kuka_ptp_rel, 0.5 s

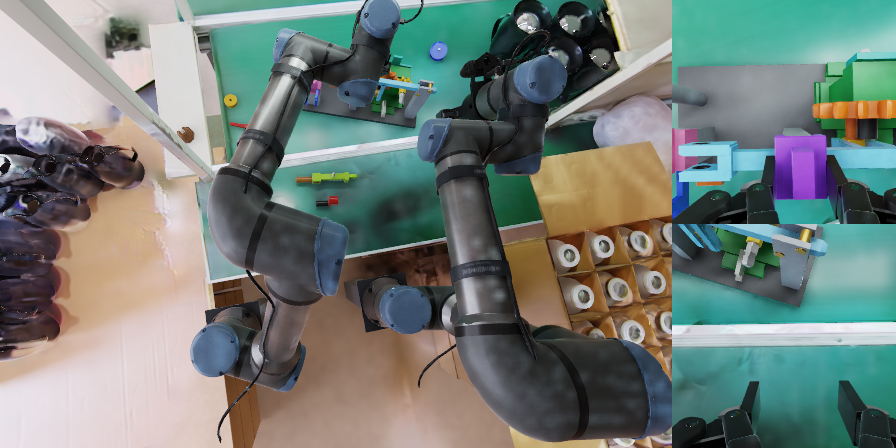R joints -101 -83 -112 -61 93 -11, 459 -446 258, 26 0 -96, 0 -100 0, 54. L joints -118 -129 -62 -63 93 -10, 666 -257 182, 25 -8 -96, -31 -95 0, 34. Camera 140 -14 994, 13 -11 -99, -18 -98 8

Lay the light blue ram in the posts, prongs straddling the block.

R: GRIP(54.7)
L: PTP_REL {A1 0.01, A2 -0.02, A3 0.09, A4 -0.27, A5 0.03, A6 -0.01}
L: GRIP(51.6)
